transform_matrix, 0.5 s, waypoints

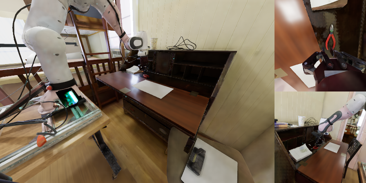R 625 -149 49, 6 -5 -100, 93 -35 7, 30. Camera -36 -645 290, 64 59 -49, 67 -74 -2
matrix: 0.350 0.935 0.059 0.625 0.936 -0.348 -0.054 -0.149 -0.030 0.074 -0.997 0.049; gripper: 0.030

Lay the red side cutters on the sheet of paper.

matrix: 0.373 0.926 0.065 0.632 0.928 -0.372 -0.029 -0.140 -0.002 0.071 -0.997 0.043
